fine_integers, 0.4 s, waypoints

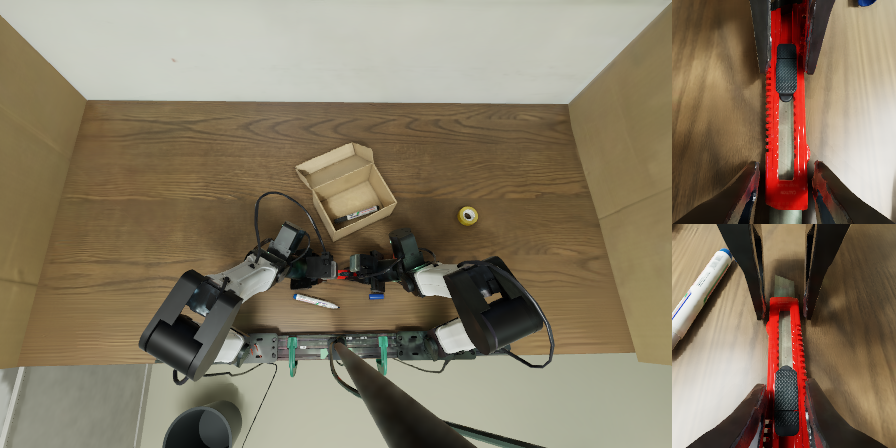R 188 -37 22, 1 84 -54, 100 -2 -1, 22. L 189 39 14, -3 -63 -77, -100 3 1, 29. Camera 38 33 903, 32 -4 -95, -1 -100 3
18798,-3667,2204,-16323,-15984,-8875,2176,18856,3892,1426,17947,-18385,6297,2873

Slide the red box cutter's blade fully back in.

18798,-3667,2204,-16323,-15984,-8875,1801,18976,3985,1428,18012,-18376,6314,2477
